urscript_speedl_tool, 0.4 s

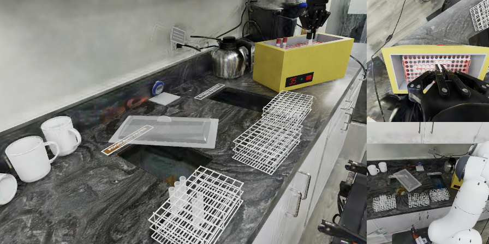R 487 223 1023, 1 100 -1, -93 0 -35, 12. Camera 414, -3 49 87, 100 7 0

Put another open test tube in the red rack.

speedl(in_tool([0.003, 0.002, 0.025, 0.00, 0.00, 0.00]), a=5)
rq_move(255)
